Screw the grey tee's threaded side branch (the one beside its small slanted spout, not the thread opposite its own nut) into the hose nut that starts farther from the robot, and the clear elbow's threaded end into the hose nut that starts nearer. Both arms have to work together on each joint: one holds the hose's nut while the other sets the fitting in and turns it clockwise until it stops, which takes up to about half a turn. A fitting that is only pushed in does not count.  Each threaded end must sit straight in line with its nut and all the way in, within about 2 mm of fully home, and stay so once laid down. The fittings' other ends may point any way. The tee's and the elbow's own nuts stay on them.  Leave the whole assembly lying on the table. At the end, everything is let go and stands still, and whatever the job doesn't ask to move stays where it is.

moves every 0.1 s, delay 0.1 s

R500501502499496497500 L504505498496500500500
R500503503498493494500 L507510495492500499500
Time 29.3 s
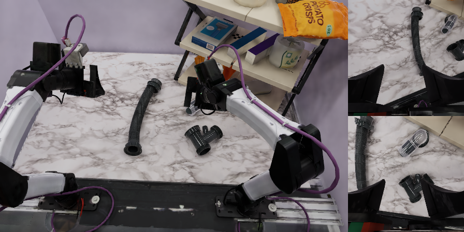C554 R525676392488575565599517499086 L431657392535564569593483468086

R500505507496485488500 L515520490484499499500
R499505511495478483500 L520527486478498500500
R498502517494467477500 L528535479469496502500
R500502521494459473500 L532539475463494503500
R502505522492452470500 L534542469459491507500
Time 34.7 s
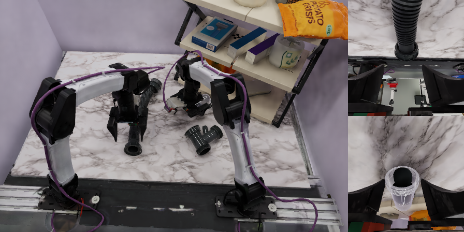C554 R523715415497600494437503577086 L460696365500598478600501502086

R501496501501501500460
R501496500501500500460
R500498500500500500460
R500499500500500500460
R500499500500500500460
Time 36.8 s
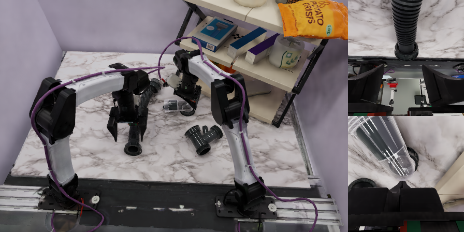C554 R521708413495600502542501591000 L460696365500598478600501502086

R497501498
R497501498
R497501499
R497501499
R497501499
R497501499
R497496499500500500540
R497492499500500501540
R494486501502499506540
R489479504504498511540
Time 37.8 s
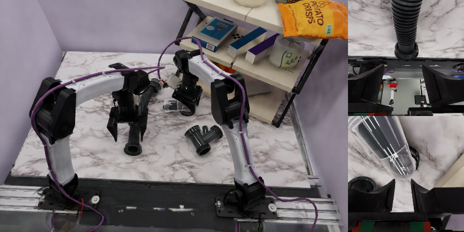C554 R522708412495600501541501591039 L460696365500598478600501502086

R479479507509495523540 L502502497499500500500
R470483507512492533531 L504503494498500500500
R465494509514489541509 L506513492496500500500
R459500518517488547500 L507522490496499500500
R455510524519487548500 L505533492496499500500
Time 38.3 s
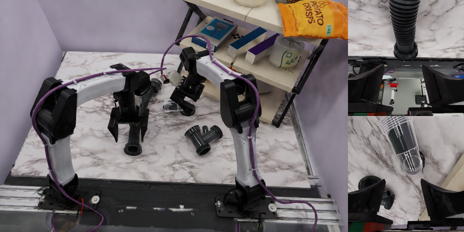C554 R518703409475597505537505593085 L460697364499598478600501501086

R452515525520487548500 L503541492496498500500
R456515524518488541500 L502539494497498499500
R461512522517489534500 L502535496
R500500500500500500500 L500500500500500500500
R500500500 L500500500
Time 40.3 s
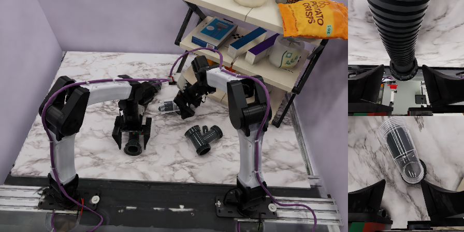C554 R512709410444582511531508595085 L461709363498597475600502500086

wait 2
L501498501
hold
R498499502501499502500 L501500500
R497498504501498503500
R490496510503495506500 L501503499500499499500
R483495514504492509500 L501506498
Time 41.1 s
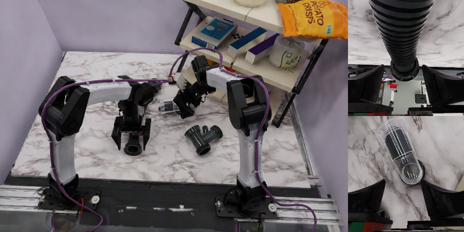C554 R511709411443581512530508595085 L461709363497597474600503500086

R473498513507488514500 L501509497499499499500
R467501511509485517500 L503510498
R465505505509484518500 L505509501500499497500
R466510502509484517500 L506508502501499497500
R473509499507487514500 L507506503501499497500
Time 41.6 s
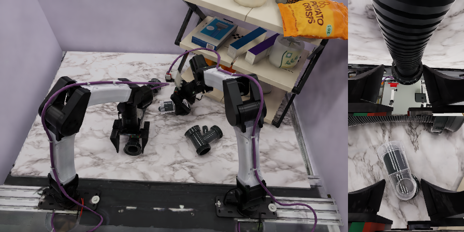C554 R504709416432573511522506597085 L459711361496596472600505501086

R480508496506489511500 L507506503501499497500
R488506494503493507500 L507505503500499497500
R494505493502495504500 L506504503500499497500
R497505492501496503500 L506504502500499497500
R498506490500496502500 L505504502
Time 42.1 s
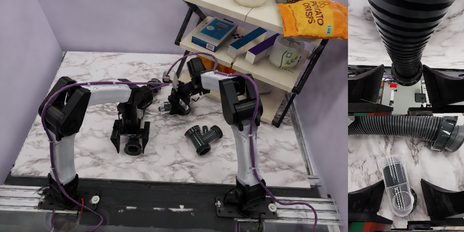C554 R497710419423564509512501599085 L460711361497596473600503501086

R499507490499496501500 L504504501
R499506490499497501500 L502503501
R500505491499497501500 L501503500
R500504493 L499502499
R499500497 L499502499
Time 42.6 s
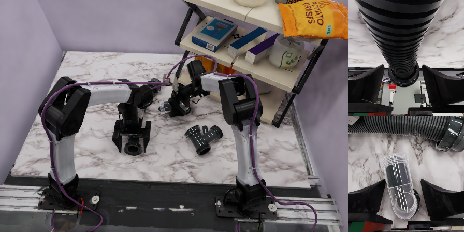C554 R497712416422563507510501599085 L461712361500596474600501501086

R499498500 L499502499
R500498500 L499502499
hold
hold
hold
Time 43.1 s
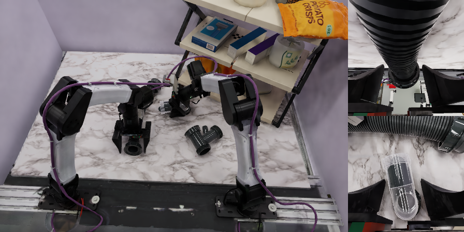C554 R497712416422562506509501600085 L461713361499596473600501501086

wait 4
R501497500 L500499502
R501496499 L501500503
R501496499500501499460 L502500503500500500460
R501496499500501499460 L502500503500500500460
R501496499500501499460 L502499503500500500460
R502496499500501499460 L502499503500500500460
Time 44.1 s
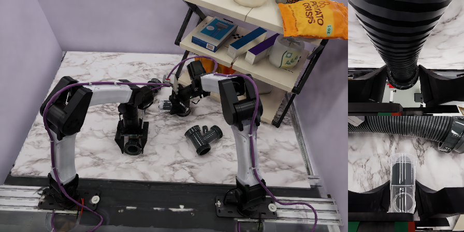C554 R496712416422562506509501600050 L461713361499596473600502502067

R502496499500501499460 L502499503500500500460
R502496499500501499460 L502499503500500500460
R502490499 L503493503
R501484499 L503488503500499499490
R502472498 L507479506499494498490
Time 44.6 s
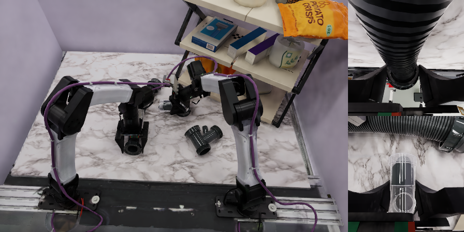C554 R497712415422562505509502600050 L462712361499596472600502502067

R502460498501501498490 L510470506496489497490
R504448491500502495490 L516460509493480495490
R505440485499504493490 L520454511490473494490
R509441471496506488490 L520456510487469494490
R513446458493508484490 L521460508486468494490
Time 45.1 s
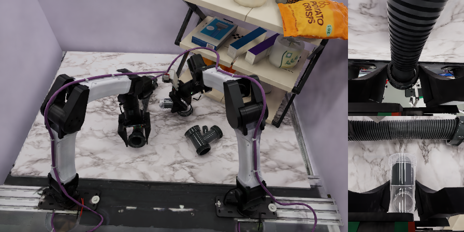C554 R498703411425566503509505599050 L466704365506595469599498514067

R517457445490512478490 L518468504487473495490
R520468436489514473490 L515474502488477496490
R521477429490518468490 L510480500491484498490
R522486424491521465490 L506485499494489498490
R518493425497525461490 L502488499496493499490
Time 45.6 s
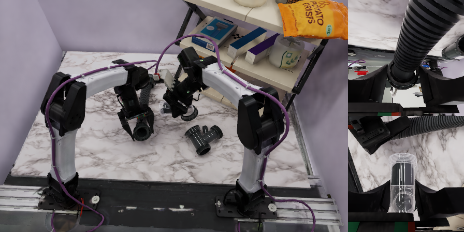C554 R500684387444583504519508598050 L472696368521590462591497542067

R514495430504529459490 L501489499497495499490
R504498439516531461490 L500490500498496499490
R498499448525533464490 L500490500498496499490
R489501462537533470490 L500491500499497499490
R482500474545532475490 L500492499
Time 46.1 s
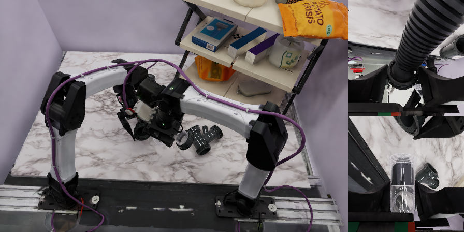C554 R496681355485597519535488593050 L472694368522589461589498546067

R476501491548528483490 L501494499
R472498503548523490490 L500495499
R480494512542518496490 L500495500
R485488517536514499490 L500496500
R491486519527510500490 L500496500
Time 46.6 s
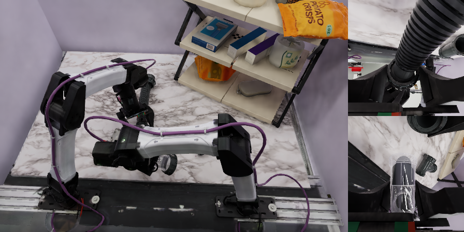C554 R487685343509583555544447573050 L473694368523589460588499548067

R495487517520506500490 L500497500
R498489516515504499490 L500497500
R498491514512502499490 L500498500
R498492513510502498490
R497493512509501498490
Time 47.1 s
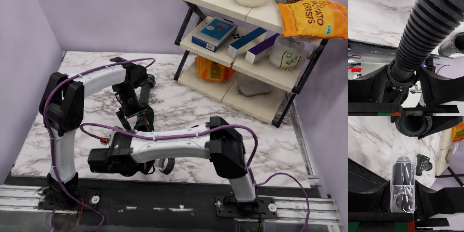C554 R486684345513573567550437560050 L473693368524589461588498548067

R497494511508501498490
R498495509507500499490
R500496506505500499490
R500496504
R500498502
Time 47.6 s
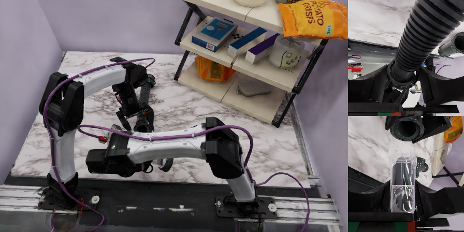C554 R485682348514568572550432555050 L473693368524589461588498548067

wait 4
R498502502
R497502505500500501490
R492504512502499502490
R488506518503499502490
R486507523504499502490
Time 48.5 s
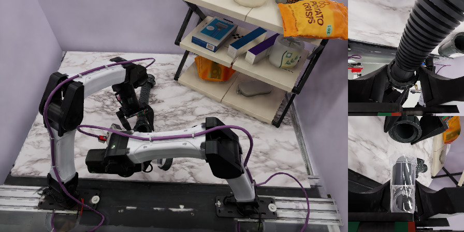C554 R484682349514567573550432553050 L473693368524589461588498548067

R486508526503499502490
R486507525503498502490
R486506524502498502490
R487506523
R487507523
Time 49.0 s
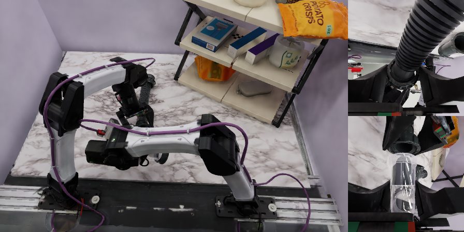C554 R481685355513565574551431551050 L473693368524589461588498548067

R487506522
R487505522
R488504519
R490506517 L500500498
R489505513 L501499498
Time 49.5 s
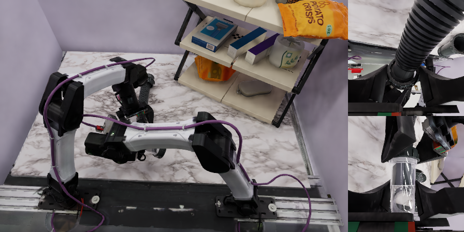C554 R479687362514565575550430551050 L472693369523590462588497547067

R491503508 L501499497
R491503507 L500499497
R492503507 L500499497
R492503507500499503490 L500499497
R492503507500499503490 L500499497
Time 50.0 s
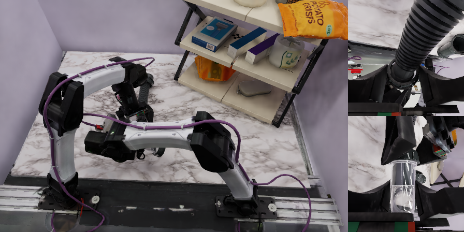C554 R478687363514565575549429552050 L472693369523590462588497548067

R492503506500499503490 L501499497
R493503504500500503490 L502499496
R494503503500500503490 L502499495
R495502503500501504490 L503498494
R495502502500501504490 L503498494497501498490
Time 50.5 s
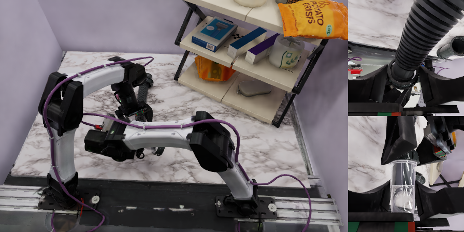C554 R477687364513564575548429552050 L471693370523590463587497548067

R495502502500501504490 L503498494497501498490
R495502502500501504490 L503498494497501499490
R495502502500501504490 L503498494497501499490
R495502502500501504490 L503498495497501499490
R495502502500501504490 L503498495
R495502502500501504490 L503498495
R495502502500501504490 L503498495
R495502502500501504490 L503498495
R495502503498502508490 L503498495
R496502504497504511490 L503498495
R496503506493507520490 L503498495
R497503507490510528490 L503498495
R496502506487513536490 L503496494497500499490
R495501505485516541490 L502495493497500499490
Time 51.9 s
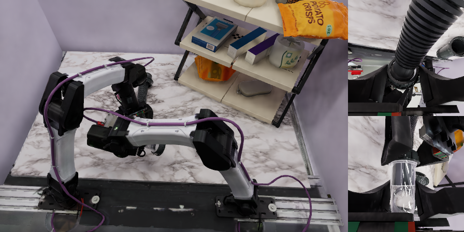C554 R478688365509570571555437555050 L472694371523590464588496548067

R494500504485518542490 L501495492496500499490
R493500503485519542490 L500495492496500500490
R492499503485519542490 L499495491496500500490
R491498503485519542490 L498495490495500501490
R491498503485519541490 L498495490496500501490
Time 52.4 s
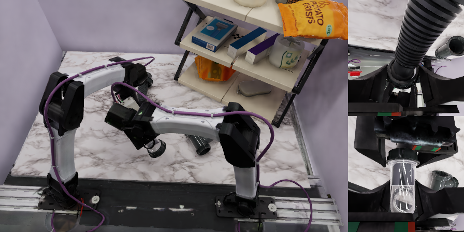C554 R478689365488583555582477552050 L473694371525590465587495548067

R491497503485519541490 L497495490496501501490
R491497503485519541490 L497495490496501501490
R490497504485519541490 L496495490496501501490
R490496505485519540490 L496495491496501501490
R491496505485519538490 L495495491496502500490
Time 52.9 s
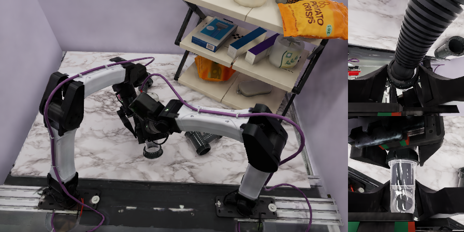C554 R477689364461581543590523537050 L473694371525590465587496549067

R492496505487516532490 L496495491496502500490
R493496506490514526490 L496495491496502500490
R494496506493510518490 L496495491496503499490
R496496506496508513490 L497495491496503499490
R497496507498507509490 L498494491496502498490
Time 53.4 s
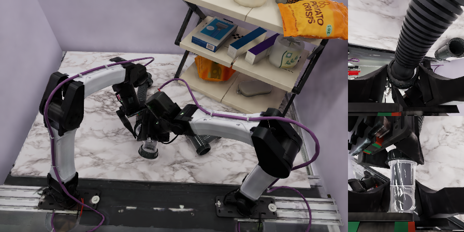C554 R475689363445574538583551521050 L473694371523591465587497550067

R498496507499507507490 L499494492496502498490
R499496508500507507490 L500494493497502497490
R499497508500507507490 L500494493497502497490
R500497508500507506490 L500494493497502497490
R500497508500507506490 L500494493497502497490
R500496508500507506490 L500494493497502497490
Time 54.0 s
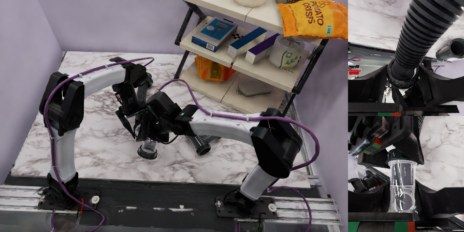C554 R474689363444574537582553520050 L472694370522591464587499550067

R500496508500507506490 L500494493497502497490
R500496509500507506490 L501494493497502497490
R500497509500507506490 L501494493497502497490
R500496508500507506490 L500494493497502497490
R500496509500507506490 L500494493497502497490
R500495508499508509490 L501493493497502497490
R500493508497509513490 L501493493497502497490
R500489507493513521490 L501490493497502497490
R500485506490516527490 L501488494497502496490
R501480506486519533490 L502485495498502496490
R501477508484521537490 L501483497498502496490
R502476510482523538490 L502482500500502495490
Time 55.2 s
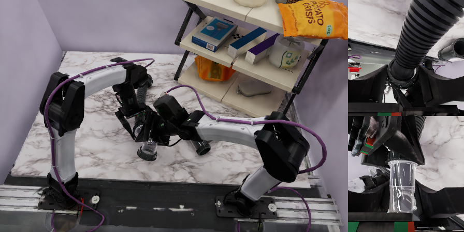C554 R474688361432565535572568512050 L472693368520590462587502550067

R502477512481523538490 L501483502501503494490
R502481511483520532490 L499485501501503495490
R502483511485518527490 L499487502501503495490
R504485512488515520490 L500487503502503495490
R505487513491513514490 L501488504502503494490
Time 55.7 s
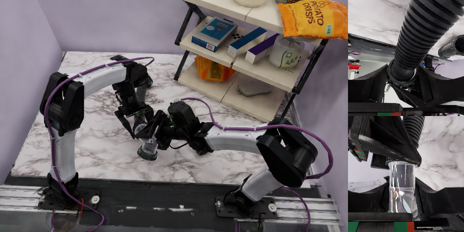C554 R473685361419547536548588492050 L472691368520589460586503550067

R506489513493512510490 L502490504503503494490
R506490512494511508490 L502491505503503494490
R507491512495511508490 L502491504503502494490
R507492512495510507490 L502492505503502494490
R507492512496510507490 L502492505503502494490
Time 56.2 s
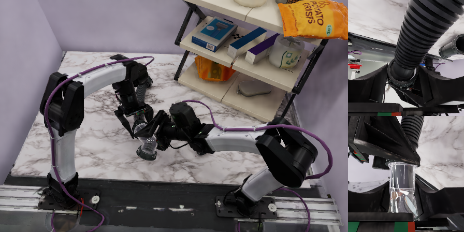C554 R472684361418545536543589488050 L472690367520589460587504550067

R507492513496510507490 L502492505503502494490
R507492513496510506490 L502492505503502494490
R507492512496510506490 L502492505503502494490
R507492512496510505490 L502492505503502494490
R507492512496510505490 L502492505503502494490
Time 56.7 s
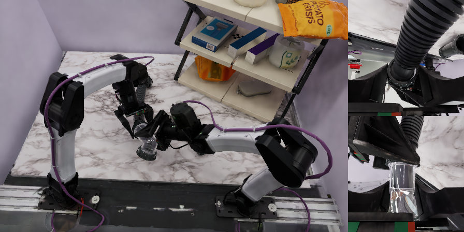C554 R472684361418544536542590487050 L472690367520589459587504550067

R507492512496510505490 L502492505503502494490
R507493512496510505536 L502492505503502494490
R507493512497509505536 L502492505503502494490
R507492512497509505534 L502492505503502494490
R501499494497500502500 L499498514507500497490
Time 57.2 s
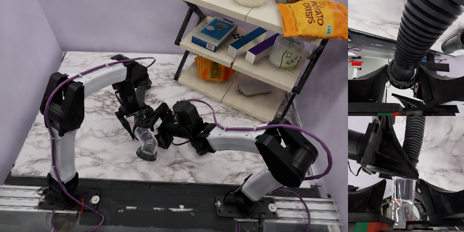C554 R475682368421540546537591483083 L473688364522586454588503547067

R495504480496494500500 L497503520510499499490
R494506480497492499500 L496505521510498500490
R495506483498493498500 L496507519509498501490
R504503488498494498500 L498508516508499502490
R512500493498496498500 L499508512507500502490
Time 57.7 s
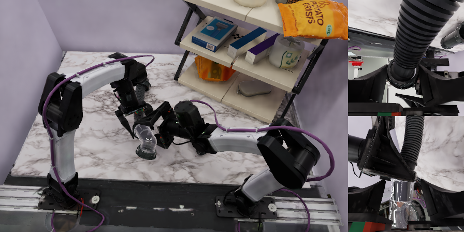C554 R475681367421539547534592481084 L473686365525586455588499547067

R524497495499497496500 L500507508505500502490
R532495498500497493500 L500505504
R540498498501496484500 L494505502
R543502494501494476500 L488505501501499502490
R539508488502490463500 L473509501502498502490
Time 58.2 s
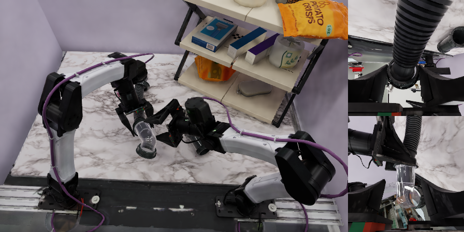C554 R482677366421540546536591481084 L473688369524589462588496547067

R535509486503487455500 L460513502503498503490
R533517483505484445487 L442518501503498504490
R536528481506483437487 L432522503505499505490
R539538479507480432490 L423527503505500506490
R546539481508478429500 L418529502505501507490
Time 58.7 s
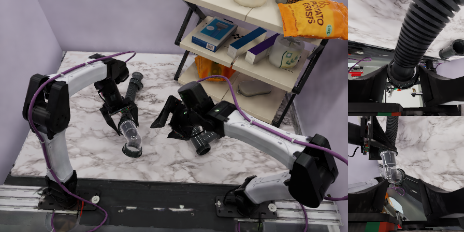C554 R491675361442571540576564496072 L456692372524592469585495552067

R551531486511476430500 L416529500504502507490
R553522490513474432500 L416529498503503507490
R552515495515471434500 L421529496502504507490
R552509498516469435500 L426529494501505507490
R548503502516467436500 L440529492500506506490
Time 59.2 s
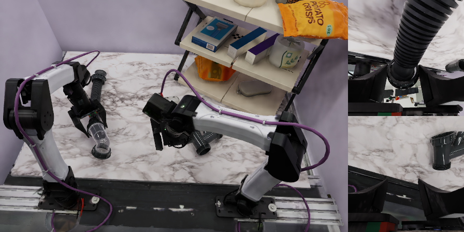C554 R500685354490591540595498530072 L424700376519596478582497557067

R544497504517465437500 L451530491498507505490
R538492507517464438500 L467530490496507504490
R533489509518463439500 L479530489495506502490
R527486510518463439500 L489529488494505501490
R523485511519462439500 L495525487493503500490
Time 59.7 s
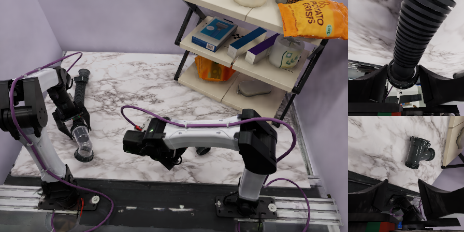C554 R509689351523578559555440558072 L409706377513597482583499555067

R521485510519462438500 L497520488493503500490
R517484510519462439500 L498517489494502500490
R511481511518465445500 L498516489494502500490
R506480511516469452500 L498516489494501500490
R503480511513476461500 L498515490494501500490
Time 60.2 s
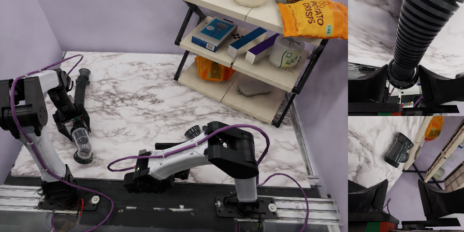C554 R513690350531551581491417555072 L409708376513597481584499554067

R500481509511481468500 L498515490494501500490
R499484508509486475500 L498514490494501501490
R500486507507490480500 L498509493496501501490
R500487506506493484500 L498505495
R500488506505495486500 L498503497
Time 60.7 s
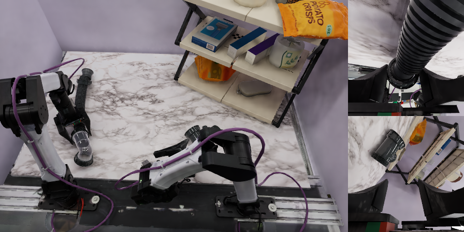C554 R514687351525536590461419543072 L409711374514596478584501554067

R500489505504495487500 L498503497
R500490505504496487500 L498502497
R501491504503496488500 L498502497
R501492503503498491500 L498502497
R501494502502499494500 L498502497
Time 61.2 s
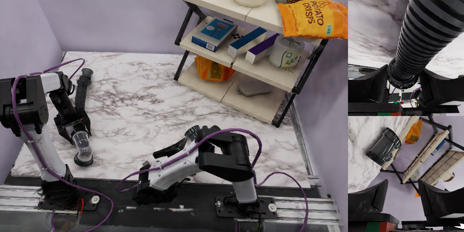C554 R513686352524532592454420540072 L409712374514596477584501554067

R502496501 L498501498
L498501498
L498501498
L498500498
R499501499499501503500 L498500498
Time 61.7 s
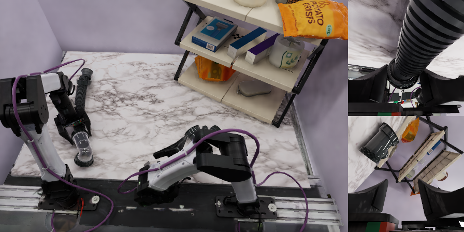C554 R514684353524528593447423537072 L409712374514596477585501553067

R499501499499501503500 L498500498
R499501499499501503500 L498500499
R499501499499501503500 L499500499
R499501499499501503500
hold
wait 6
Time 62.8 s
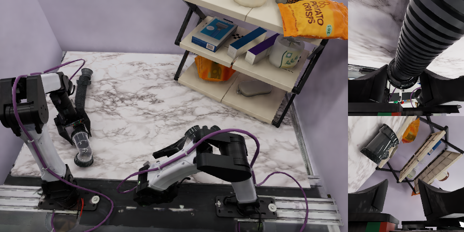C554 R514684353525529593449423538072 L408712374513596477585501553067

hold
hold
hold
L499499499500500500520
L499499499500500500520
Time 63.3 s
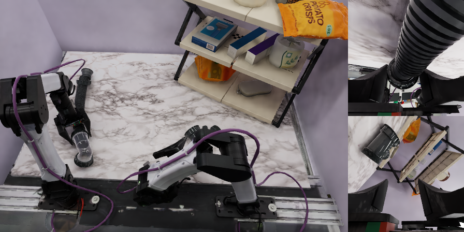C554 R514685353525529592449423538072 L408712374513596477585502553067

L500499499500500500519
L505497503502499496500
L509494506503499494500
L509494506503499494500
L509494506503499494500
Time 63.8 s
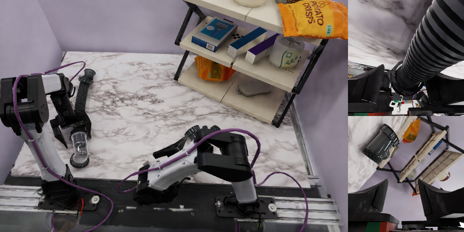C554 R514684353525529592450422538072 L406713372507596473585508552085

L508488506503499495500
L507482506503499496500
L509474507504501497500
L512467510506503498500
L524463515509508499500
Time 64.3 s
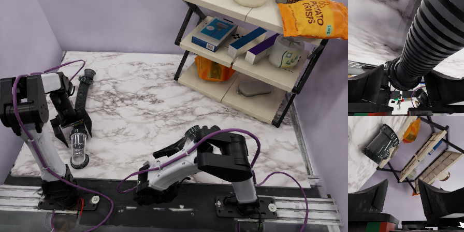C554 R514684353525529592450422538072 L407711372511596473585505553085

L535462517510513500500
L552469522513519500485
L561477524514522500485
L569487527517523500488
L574492531519524499500
